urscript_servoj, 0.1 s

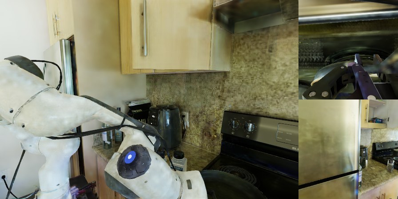R joints 38 -36 -104 -131 4 156 -77, 314 -514 122, 61 -3 -79, 3 100 -1, 26. Camera -38 -734 546, 61 78 -14, 78 -62 -1
servoj([0.6664, -0.6313, -1.8173, -2.2901, 0.0676, 2.7235, -1.3403])
rq_move(180)

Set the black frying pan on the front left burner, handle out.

servoj([0.7055, -0.6787, -1.8611, -2.2916, 0.0634, 2.7438, -1.3681])
rq_move(254)
